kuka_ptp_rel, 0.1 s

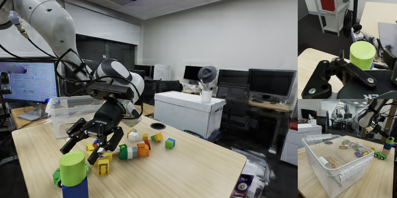R joints 22 32 -50 -115 -19 89 -41, 287 -306 151, -88 -24 -42, -26 97 0, 79. Camera 147 -606 371, 79 57 -24, 60 -80 5

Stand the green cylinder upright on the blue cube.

PTP_REL {A1 -0.12, A2 0.49, A3 0.28, A4 3.20, A5 0.25, A6 -2.73, A7 -0.83}
GRIP(79.2)
